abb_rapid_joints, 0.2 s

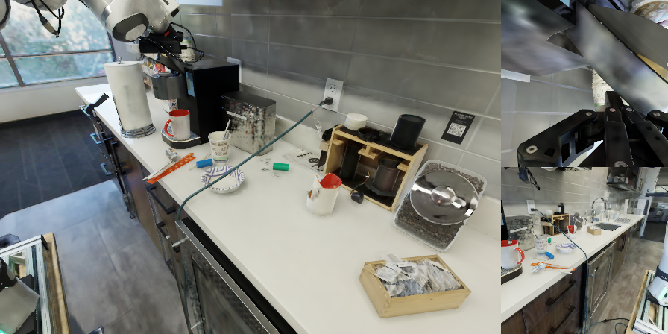R joints 15 16 21 -93 37 162 -51, 687 459 408, 54 67 -51, -78 62 0, 0. Camera 248 -580 519, 54 66 -53, 78 -63 2
MoveAbsJ [14.7,16.0,21.2,-93.0,37.3,162.4,-51.5], vmax, fine, tool0;
g_MoveTo 0.0;

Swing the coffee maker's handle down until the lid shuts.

MoveAbsJ [14.5,10.2,22.3,-102.7,41.4,166.0,-53.3], vmax, fine, tool0;
